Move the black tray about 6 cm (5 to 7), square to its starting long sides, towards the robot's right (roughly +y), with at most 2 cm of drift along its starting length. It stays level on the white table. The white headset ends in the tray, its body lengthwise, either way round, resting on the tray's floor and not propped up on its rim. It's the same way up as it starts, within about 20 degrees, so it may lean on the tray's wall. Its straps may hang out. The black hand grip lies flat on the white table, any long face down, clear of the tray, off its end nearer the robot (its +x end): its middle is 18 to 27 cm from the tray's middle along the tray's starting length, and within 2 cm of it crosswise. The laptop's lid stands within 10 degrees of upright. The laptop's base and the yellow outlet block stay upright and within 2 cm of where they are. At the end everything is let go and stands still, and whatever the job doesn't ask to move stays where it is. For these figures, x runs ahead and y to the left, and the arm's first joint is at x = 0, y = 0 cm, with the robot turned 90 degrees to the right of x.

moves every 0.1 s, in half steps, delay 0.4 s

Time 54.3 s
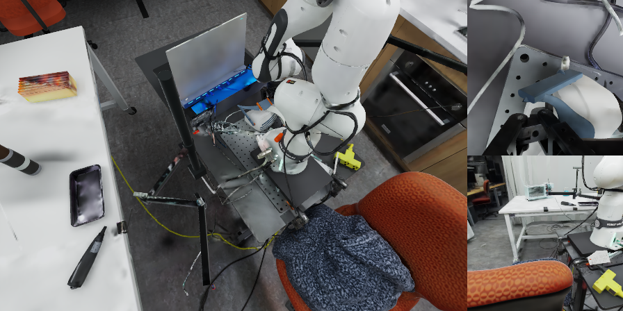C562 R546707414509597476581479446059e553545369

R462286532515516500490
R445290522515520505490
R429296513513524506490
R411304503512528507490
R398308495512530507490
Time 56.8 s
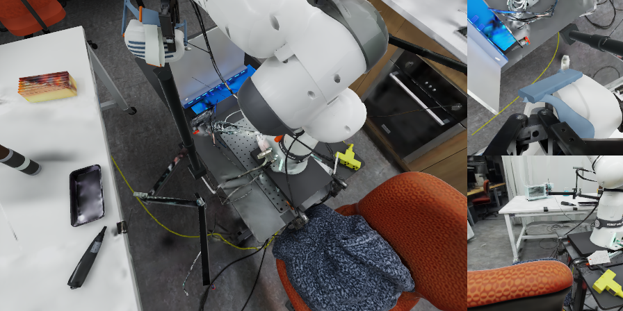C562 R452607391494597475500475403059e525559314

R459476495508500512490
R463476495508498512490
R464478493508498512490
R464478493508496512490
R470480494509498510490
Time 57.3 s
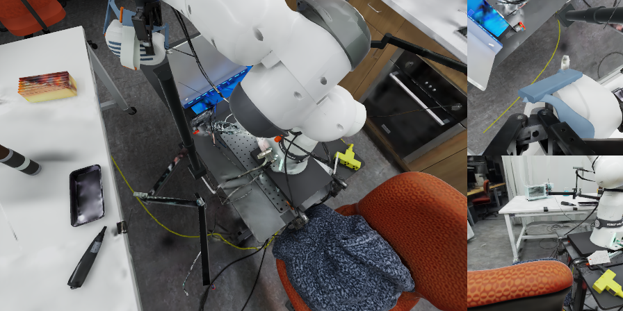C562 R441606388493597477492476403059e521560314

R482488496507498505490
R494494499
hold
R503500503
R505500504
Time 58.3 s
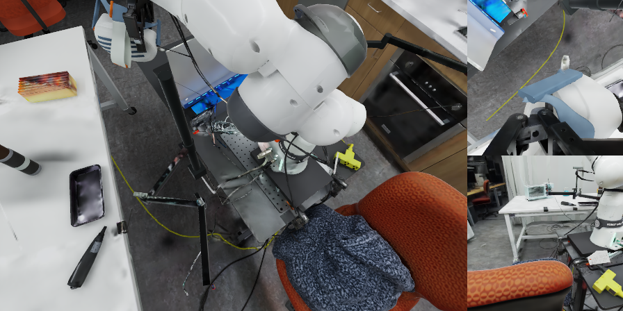C562 R436603387488597481493480402059e520562313

R502502496
R502502496
R500506496e503500499
R493512495501502498490e500500500
R485522495503506493490e496504500
R470534494507512490490e488506502
R455548493511518485490e481510503
R443558495515524480490e474514504
R434564495519528478490e468516508
R428570495524530475490e463520510
R420574489526532476490e460522511
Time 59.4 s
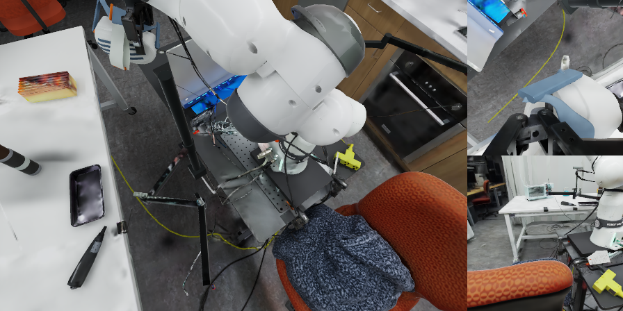C562 R434606387489598481491480403059e519562313

R414578482527534477490e458524512
R407584473530534480490e457524514
R400588463531534485490e457526514
R397590451529534489490e457528514
R395592437527534494490e459528515
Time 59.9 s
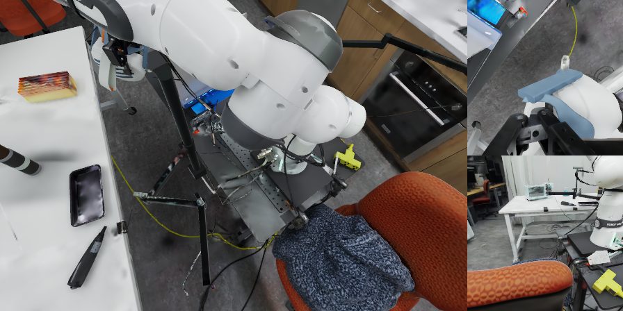C562 R421620382497599490473490404059e515565313

R395590426525534498490e459528515
R396590413523534503490e461528514
R398586399518534508490e463528515
R402580385513532510490e466528513
R406572374509532515490e468526514
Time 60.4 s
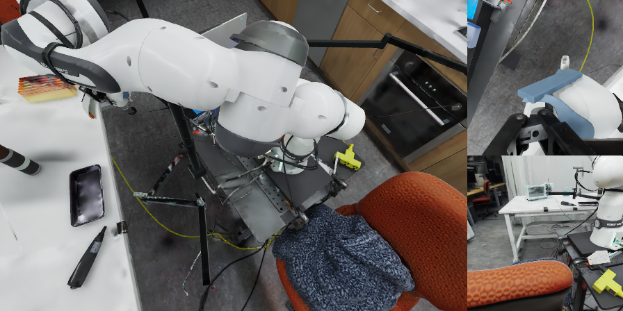C562 R402639370503600504454505411059e508570314

R413564368504530515490e469524515
R421554365501530518490e472524514
R429544362496528518490e475522513
R439534364492528518490e477518512
R448526368488526517490e479516513
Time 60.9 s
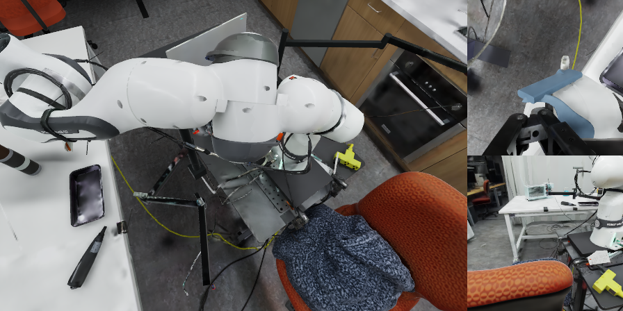C562 R383656345497599510437505423059e503575314

R457518379487524514490e482514512
R465512391488522512490e484512513
R473506406489520510490e486510511
R479506423490516509490e489508510
R487506444493512506490e490506509
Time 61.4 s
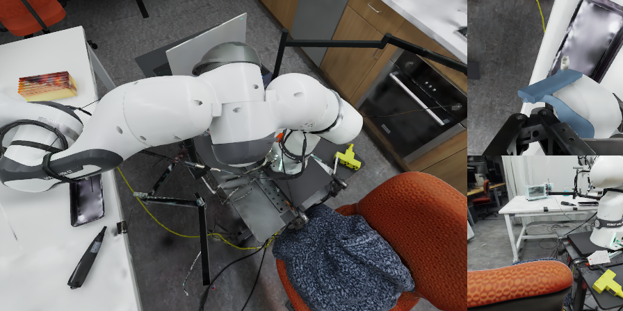C562 R370663315484599504425491435059e499579315

R495508467497508501490e492504508
R501510487e494502508
R504514502
R506516507
R508518508
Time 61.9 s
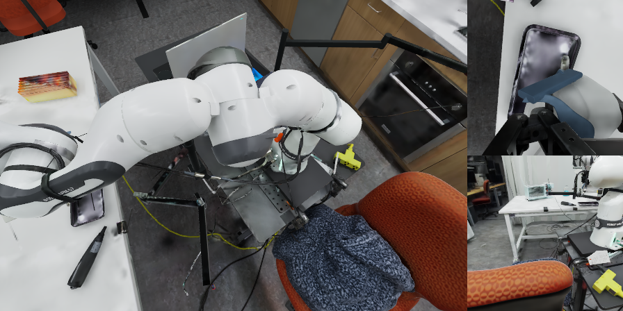C562 R364662297476597497420478444059e498581315

R508518506506502496490
R508518506506502496490
R509516504
R507512503
R505508504
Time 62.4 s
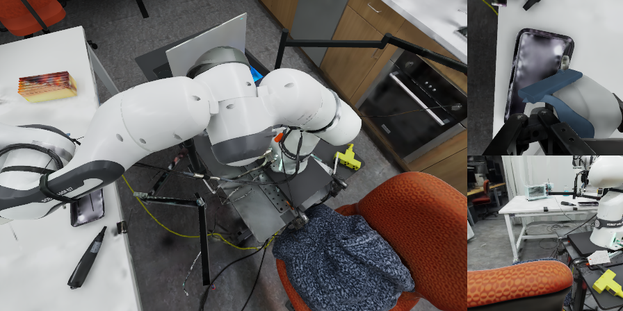C562 R364661295476597496419477446059e497581316

R505504504
R503504503
R504504502
R504504502
R504504502
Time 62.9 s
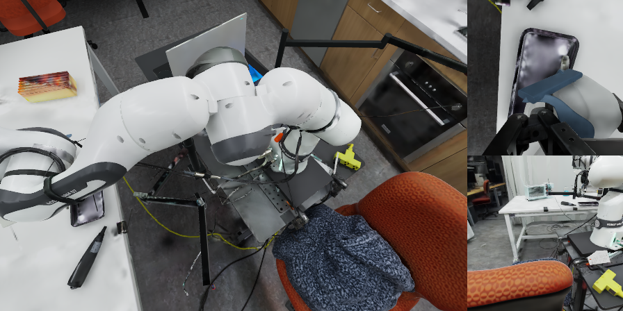C562 R364663296477597498418479446059e497581316

R504502502
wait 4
R487534501
R469570502500498500490
R469612502
R466640498
R466636494498498506490
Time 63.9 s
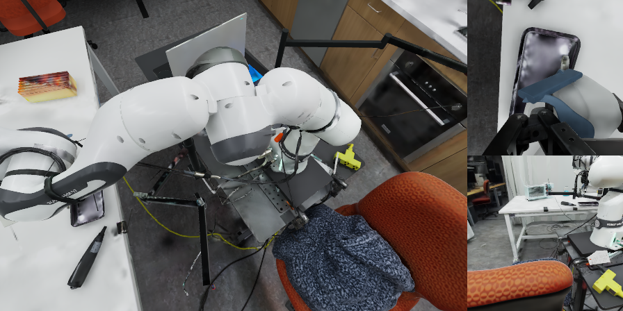C562 R364664296477597498418480446059e496582316

R470620489495498507490
R471588487495496507490
R471562485495496507490
R472538488492496508490
R472528488492496508490
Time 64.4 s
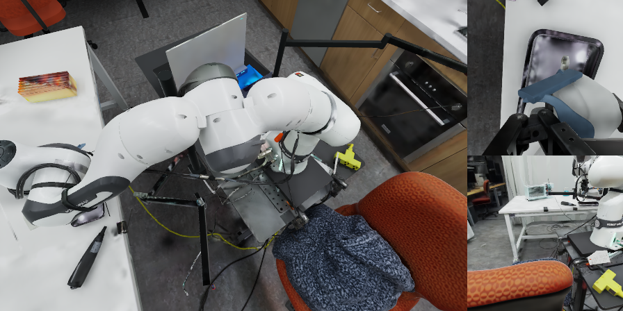C562 R364685298480598501417483446059e492590315

R474522491493496506490
R477524492493496506490
R477524492495496507490
R477526492495496507490
R478520490495496507490
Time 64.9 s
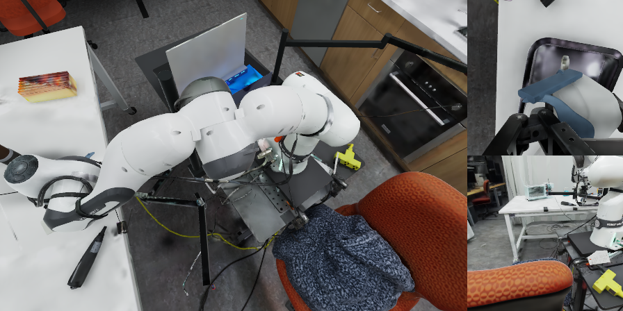C562 R364697297479598501417483447059e490597314

R480514491494496504490
R480508491494496504490
R482508492494496504490
R482508492494496504490
R483508493494496504490
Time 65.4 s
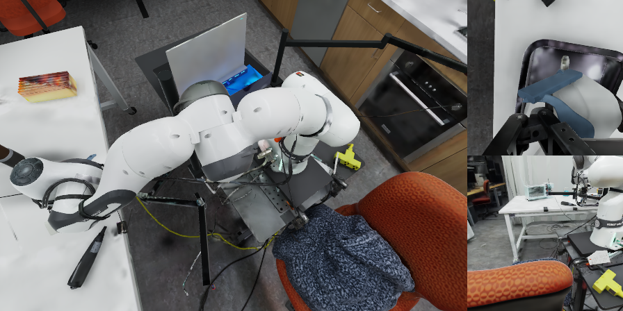C562 R363700297479598501417483446059e489599314

R485508495496496505490
R488508497
R493508497
R498508499
R500508500
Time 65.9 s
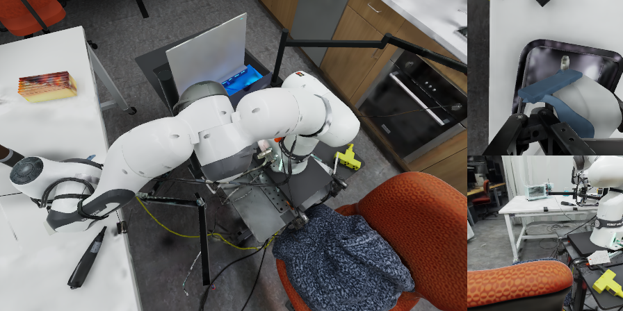C562 R362700297478598499418481446059e488600315

R500508500
R502508501
R502508501
R502508501
R503508499
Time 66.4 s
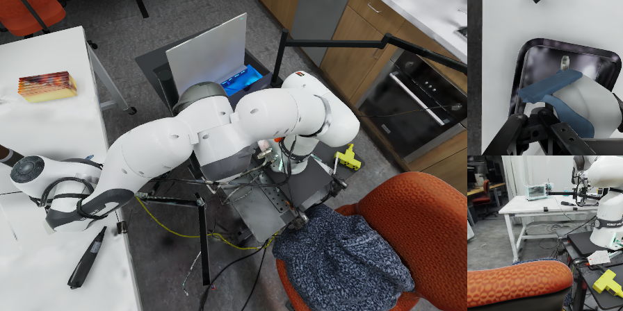C562 R360700296477597498419479446059e488600315

R503508499
R503508499
R502508501
R503506499501500498522
R504506500501500498522
R506494501501500498522
R508476501500500500516
R513444501500500500506
R520418500
R528398501
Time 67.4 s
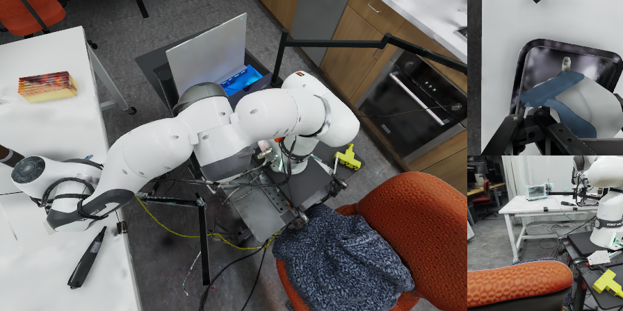C562 R360701296477597498419479445069e488601315

R539384506
R554368511501502492500
R568356514502502490500
R575346517503502488500
R583342521503502488500
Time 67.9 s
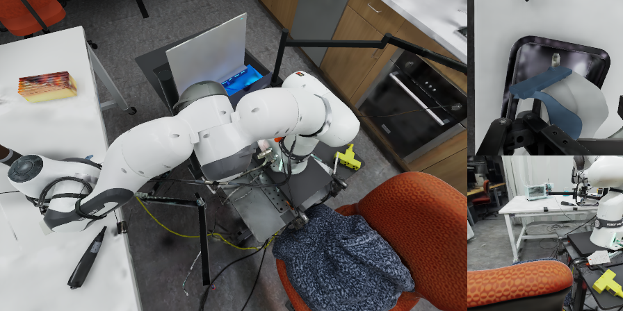C562 R358696295473596497420476445080e489598315

R584358523503502488500
R582376523503502488500
R577406525503504488500
R570428524505504489500
R561454524505504489500
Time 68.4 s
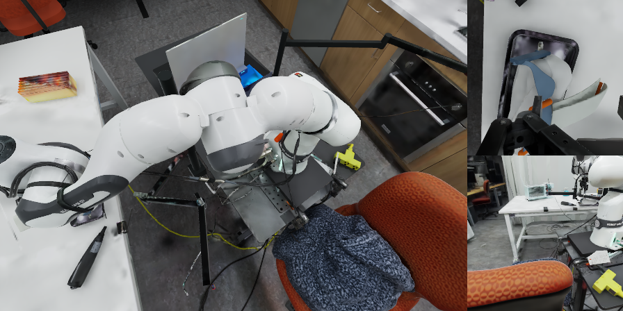C562 R361673294472596496421474445080e494586315

R555472524505504489500
R550480522505506489500
R547482523505506489500
R545480522505504489500
R543478521505504489500
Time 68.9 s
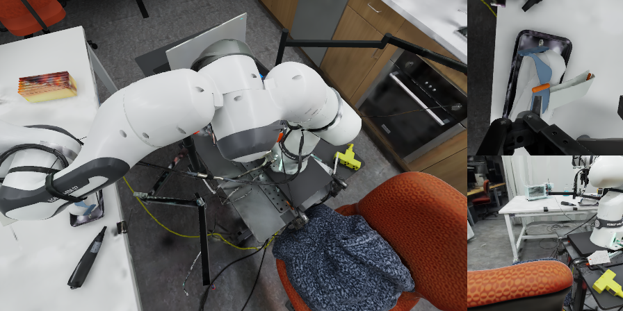C562 R365660294472596495421474444080e500577316

R539476517503506493500
R528478510502506496500
R520484504
R510494502
hold
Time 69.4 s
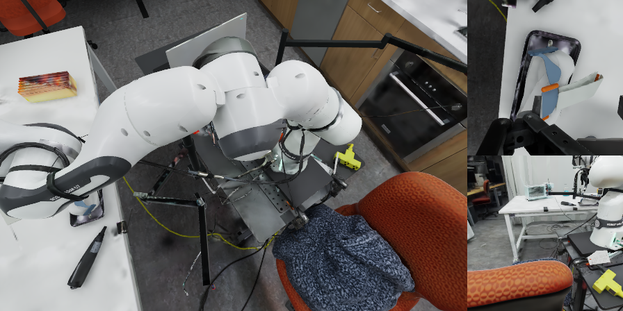C562 R368660296476597497420478444080e501576316

R495506502
R491506500
R490502498
R488500497
R488500497
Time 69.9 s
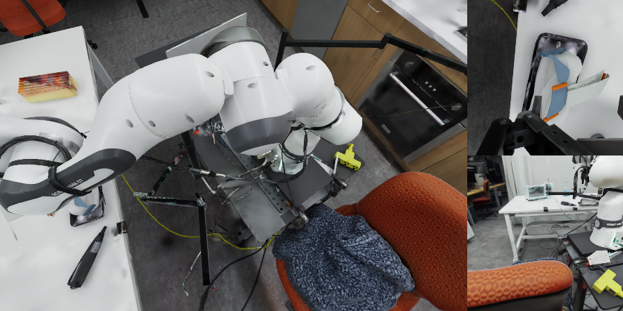C562 R372657297477597498418480446080e504572317

R488500497
R488500497
R488500497
R488502497
R490502498
R491504500
R493504501
R495502502
R497500503
R498498504
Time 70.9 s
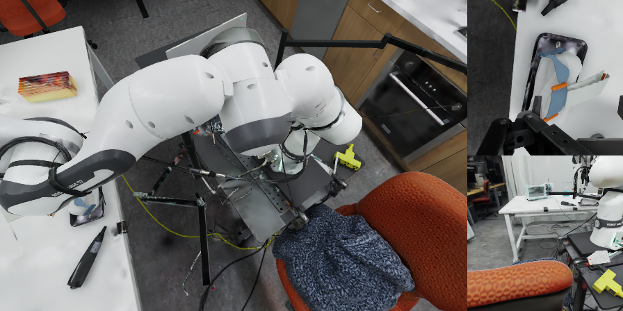C562 R372657297477597498419480446080e504572317

hold
hold
hold
hold
hold
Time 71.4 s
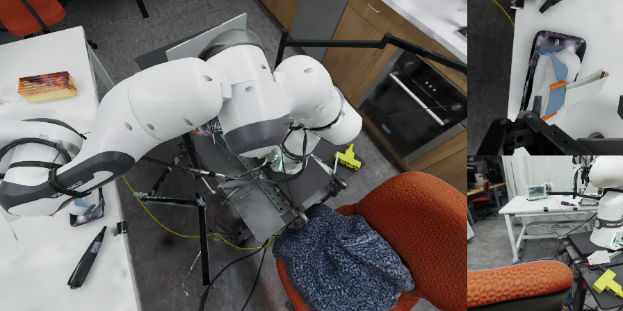C562 R371657297476597498419479446080e503573317

done
